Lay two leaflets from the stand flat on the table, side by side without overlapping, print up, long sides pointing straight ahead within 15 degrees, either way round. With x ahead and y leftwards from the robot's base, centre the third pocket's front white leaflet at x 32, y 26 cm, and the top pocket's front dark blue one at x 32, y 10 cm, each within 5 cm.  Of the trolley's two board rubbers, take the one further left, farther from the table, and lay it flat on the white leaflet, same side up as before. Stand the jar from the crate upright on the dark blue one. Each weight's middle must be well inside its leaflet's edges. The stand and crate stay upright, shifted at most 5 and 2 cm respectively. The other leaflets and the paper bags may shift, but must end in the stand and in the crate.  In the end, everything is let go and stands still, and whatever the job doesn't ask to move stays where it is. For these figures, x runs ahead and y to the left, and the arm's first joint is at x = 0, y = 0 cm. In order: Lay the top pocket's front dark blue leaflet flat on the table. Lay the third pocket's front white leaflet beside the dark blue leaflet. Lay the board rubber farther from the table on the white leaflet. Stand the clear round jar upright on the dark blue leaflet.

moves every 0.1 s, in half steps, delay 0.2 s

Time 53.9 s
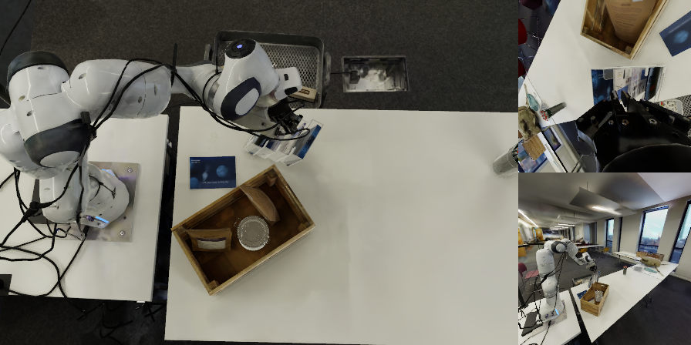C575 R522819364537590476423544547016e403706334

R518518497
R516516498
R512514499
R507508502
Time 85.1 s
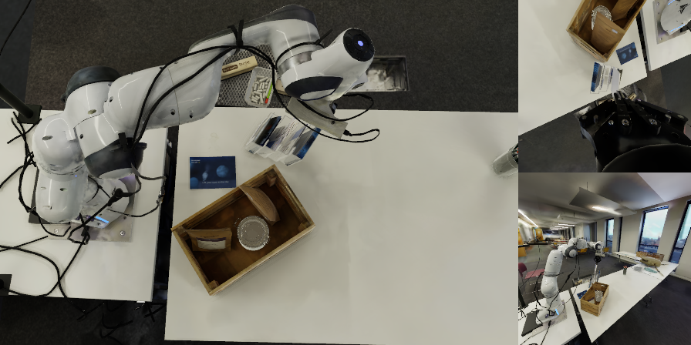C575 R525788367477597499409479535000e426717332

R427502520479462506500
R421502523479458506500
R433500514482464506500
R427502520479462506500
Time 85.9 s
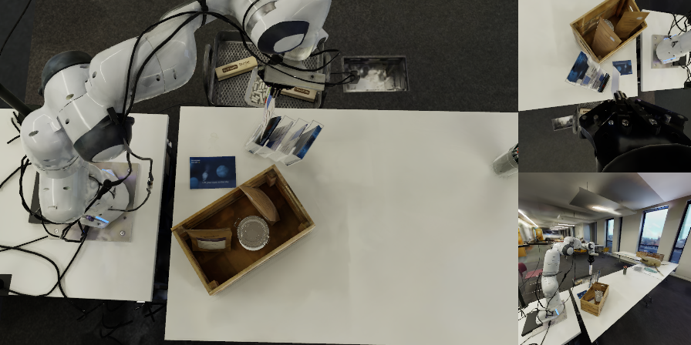C575 R506791380480594472402480504000e418712339

R443500508482466506500
R439504512479462506500
R435504514478456507500
R428510518473450508500
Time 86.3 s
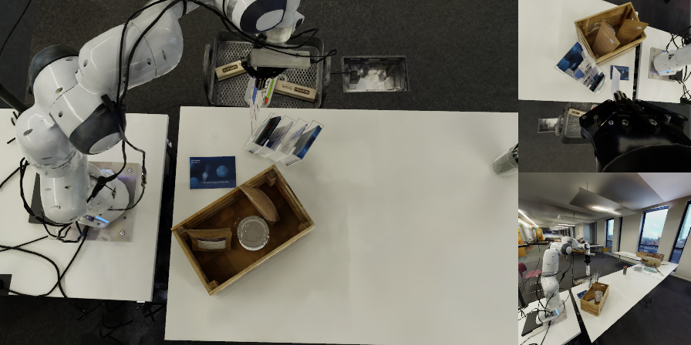C575 R498793385484591462403479491000e414711341

R423514521472448506500
R425516517470446508500
R429516512470446508500
R435518507472446509500
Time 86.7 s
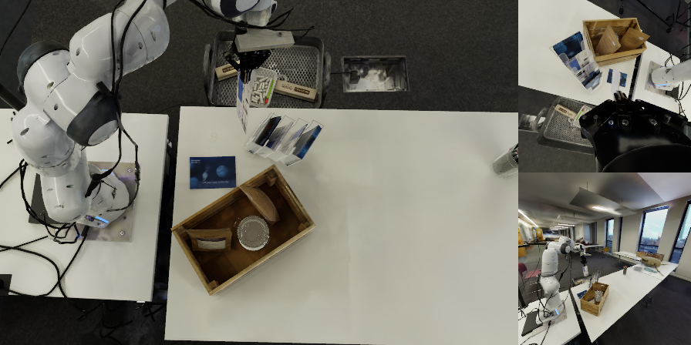C575 R488796391492586450408475471000e410710344

R440518504473448508500
R444520500473448508500
R449524499473446508500
R451526502475446507500
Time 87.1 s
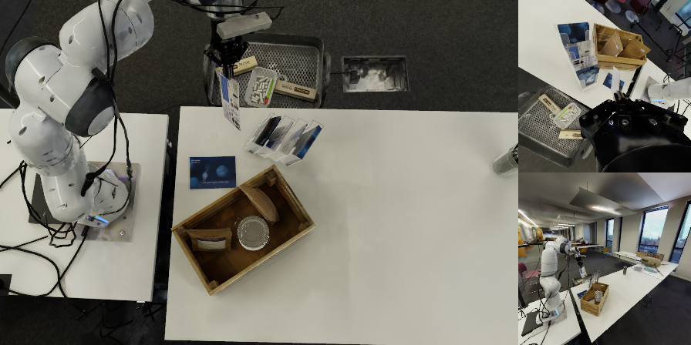C575 R477801395504579438419467452000e407710347

R454528503475444507500
R456530506476444508500
R456530506476444508500
R458530507478444507500
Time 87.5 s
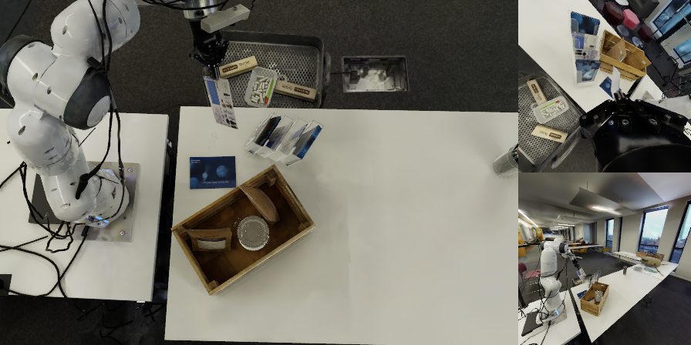C575 R468807397518570431434457438000e403709349

R459528509478444507500
R462526506475444507500
R465526504475446507500
R470528503475446507500
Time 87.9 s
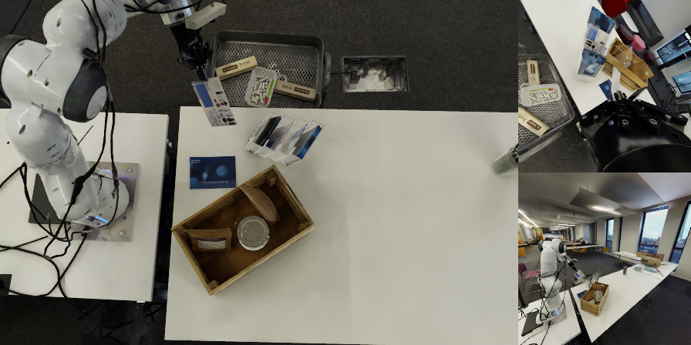C575 R460814399535563431454447429000e401709351

R474528502475446507500
R480528500473446508500
R483530498473446508500
R488530497473446508500
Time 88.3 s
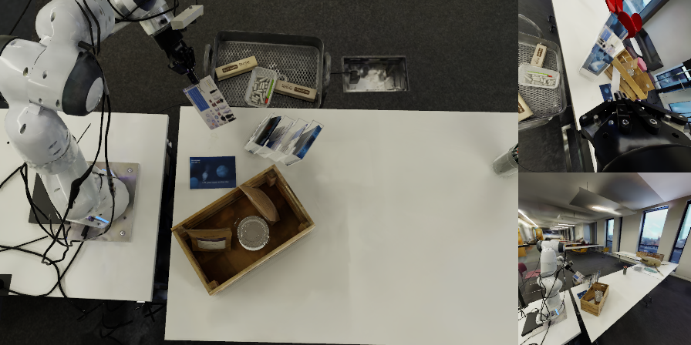C575 R454821400553555435477436427000e398709352

R489530496472446509500
R494530492472448509500
R497530492472448509500
R498530491470448508500
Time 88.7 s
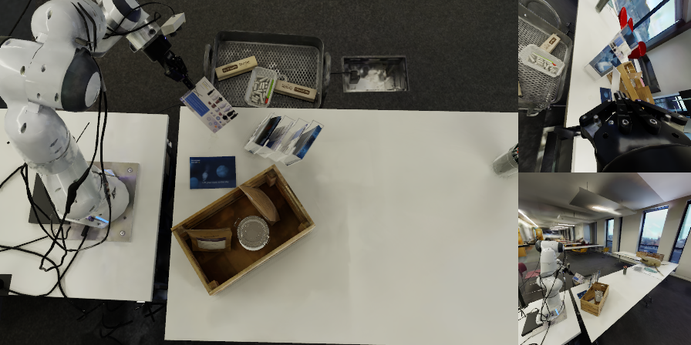C575 R451827399565550443495428431000e397709353

R498528491470448508500
R497528492470448508500
R495530494470448508500
R496528495470446508500
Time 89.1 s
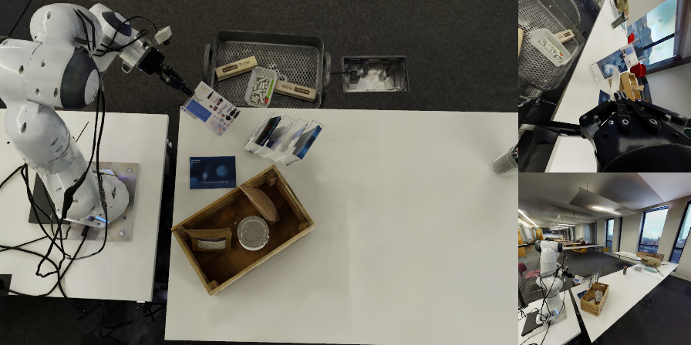C575 R450833396576546454514419443000e396709353

R496528495470446508500
R496528495471448505500
R496526495471448505500
R495528496471448505500
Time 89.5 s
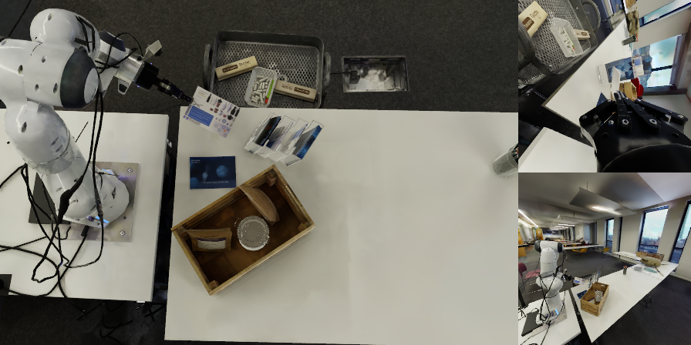C575 R449840394584543468530413460000e395709353

R493532498470448508500
R496544495472450506500
R500554490472454506500
R502544493481468505500
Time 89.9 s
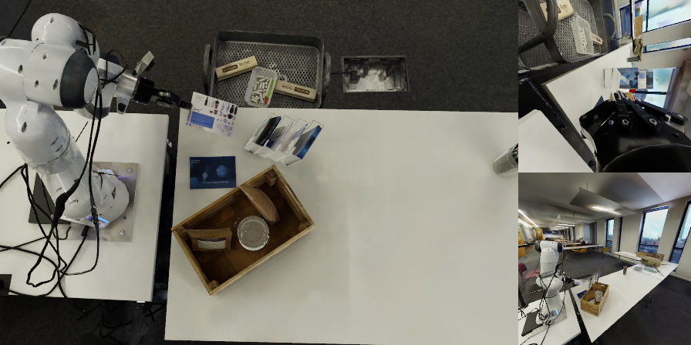C575 R447846392589542485540410482000e396709353

R504550495486482505500
R507550500492490503500
R511548501496494501500
R511544501
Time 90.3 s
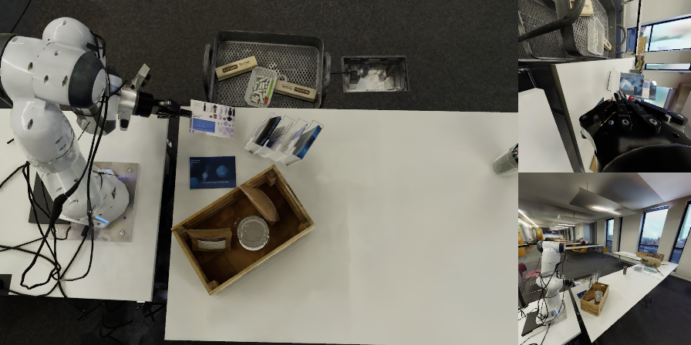C575 R447853389590544496544410497000e400710355

R508540507
R507534512
R508528517
R509526518
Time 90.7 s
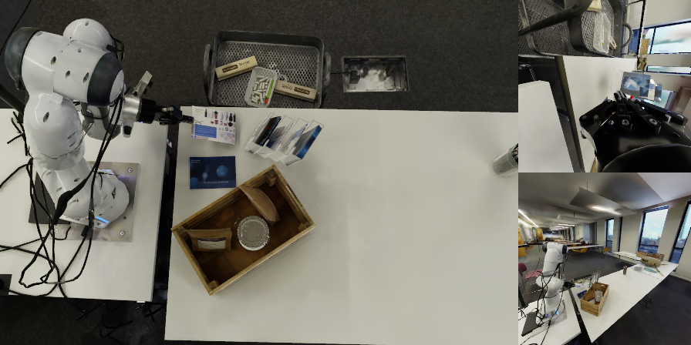C575 R447858386589545497545411500000e407714359

R509524518
R509524518
R509522518
R509516518
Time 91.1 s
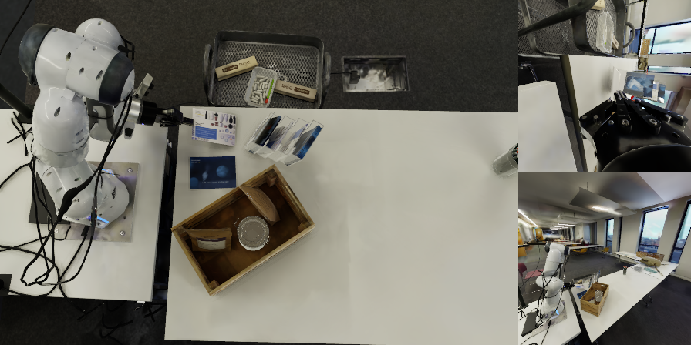C575 R447862386589545497545411500000e411717362

R506514518
R506512518
R506510518
R506510518
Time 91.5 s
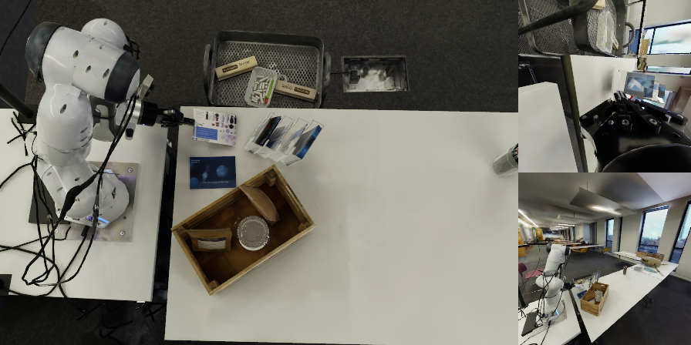C575 R448863386590544497544410500000e413719364

R506510518
R505510514
R503508510
R501506504
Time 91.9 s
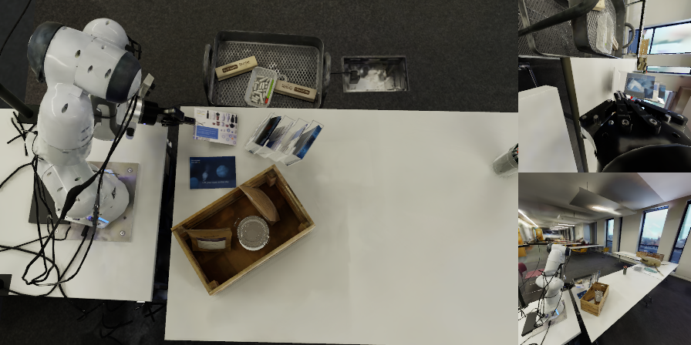C575 R448863387590544497544410499000e414720364

hold
hold
hold
hold
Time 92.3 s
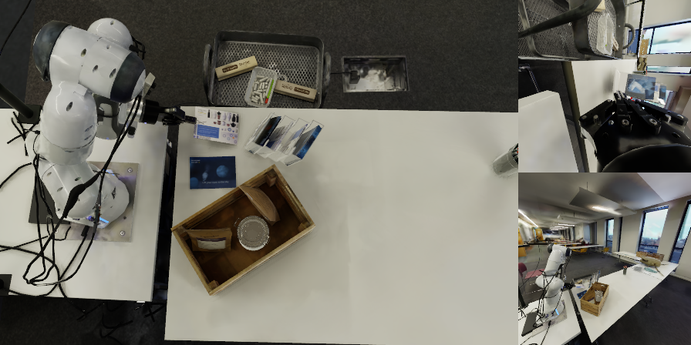C575 R449864388590543497543410499000e415721365

hold
hold
hold
hold
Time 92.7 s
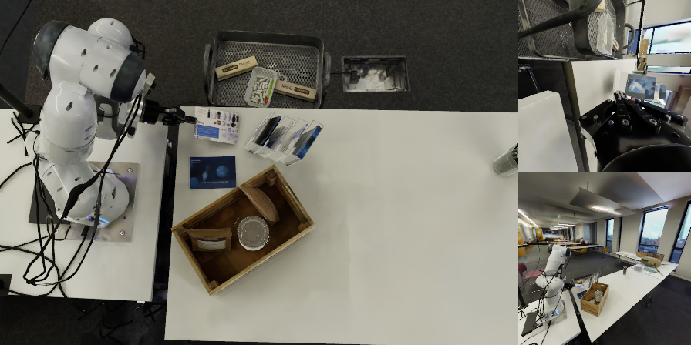C575 R449864388590543497543410499000e415721365

hold
hold
hold
hold
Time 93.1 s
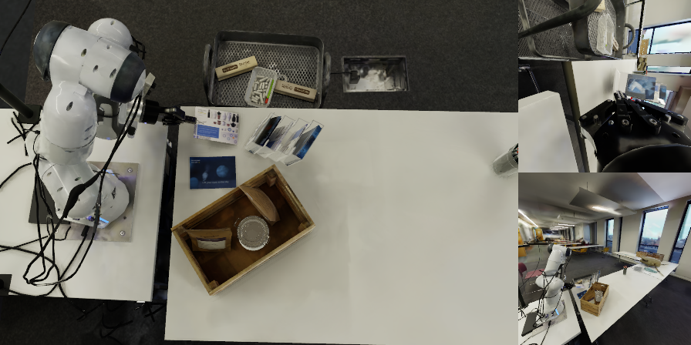C575 R449864388590543497543410499000e415721365

hold
hold
hold
hold
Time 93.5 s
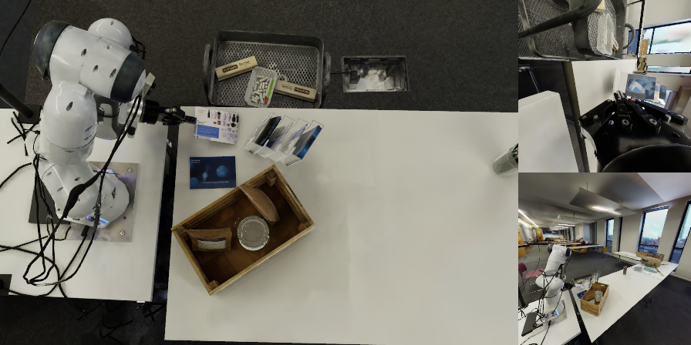C575 R449864388590544497543410499000e415721365

hold
hold
hold
hold
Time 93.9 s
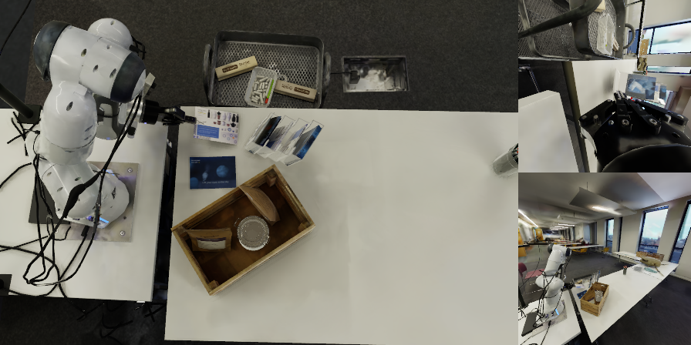C575 R449864388590544497544410499000e415721365

hold
hold
hold
hold
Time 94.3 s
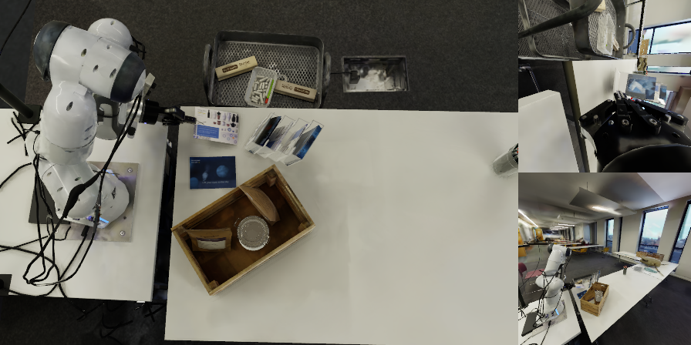C575 R449864388590544497544410499000e415721365

hold
hold
hold
hold
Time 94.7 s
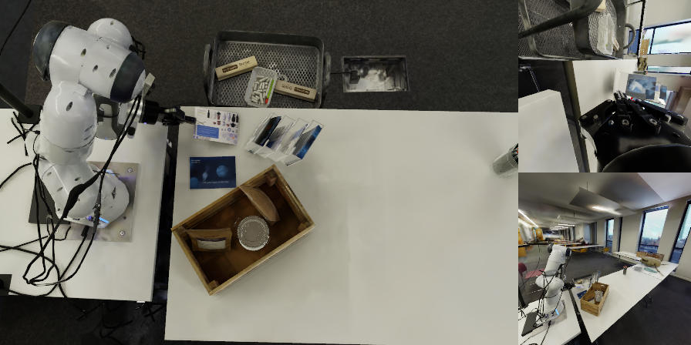C575 R448864388590544497544410499000e415721365

hold
hold
hold
hold
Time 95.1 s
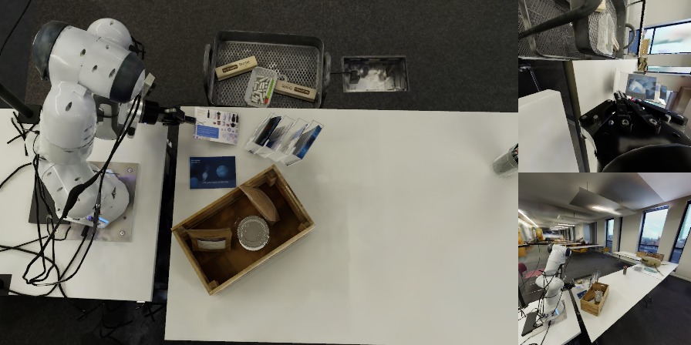C575 R448864388590544497544410499000e415721365

hold
hold
hold
hold
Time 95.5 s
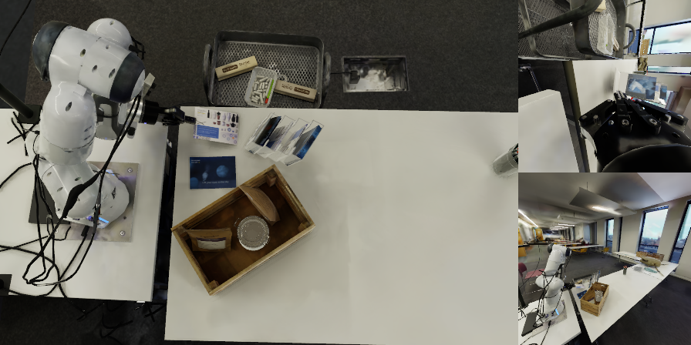C575 R448864388590544497544410499000e415721365

hold
hold
hold
hold
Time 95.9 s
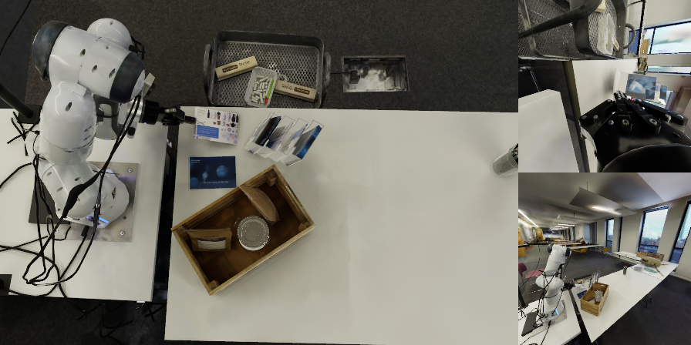C575 R448864388590544497544410499000e415721365

hold
hold
hold
hold
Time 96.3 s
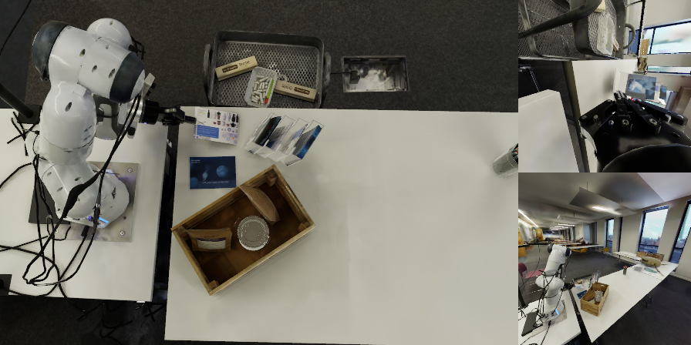C575 R448864388590544497544410499000e415721365

hold
hold
hold
hold
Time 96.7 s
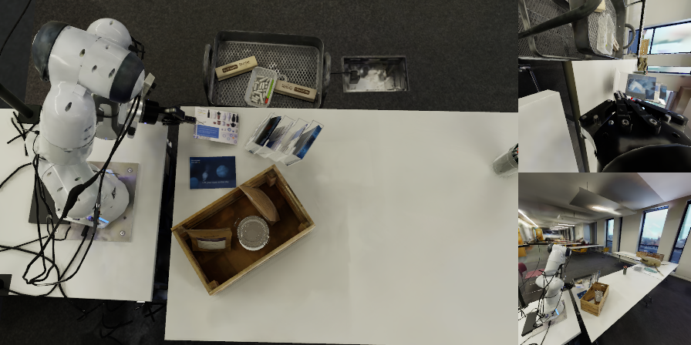C575 R449864388590544497544410499000e415721365

hold
hold
hold
hold
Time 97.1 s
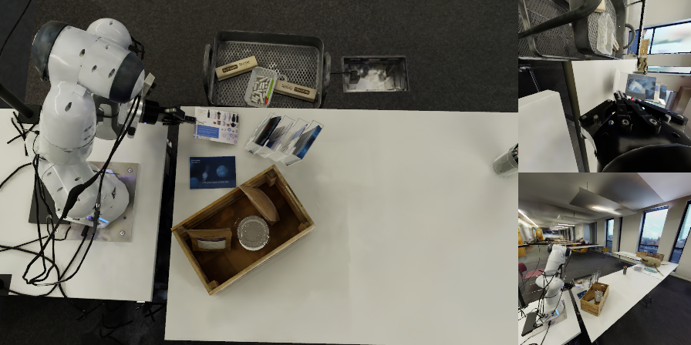C575 R449864388590544497544410499000e415721365

hold
hold
hold
hold
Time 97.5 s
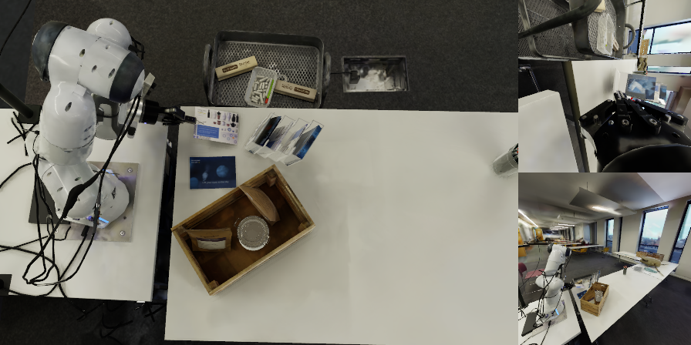C575 R449864388590544497544410499000e415721365

hold
hold
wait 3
R500498500500500500515
R503496500500500500515
